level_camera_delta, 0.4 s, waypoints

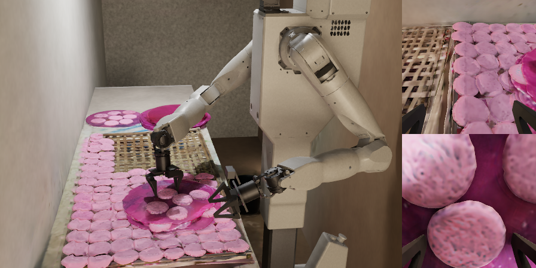R -134 846 1675, 9 98 -14, -89 2 -46, 88. L 43 730 1334, -91 38 -14, -15 0 99, 89. Camera 909, 0 34 94, 100 0 0

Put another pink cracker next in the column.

R500501500500500500478 L500500500
